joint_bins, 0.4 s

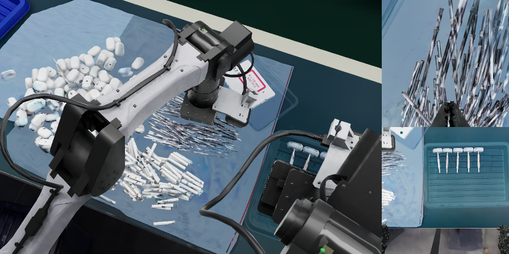R joints -14 77 100 -85 -6 -12, 273 -228 312, 48 -1 -88, -1 -100 1, 94. L joints -22 145 135 -81 0 61, 448 -2 40, -2 1 -100, -99 -11 2, 4. Camera 66 -131 890, 38 15 -91, 37 -93 0

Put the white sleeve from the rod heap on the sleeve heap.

128 128 128 128 128 128 255 128 120 143 106 129 115 3
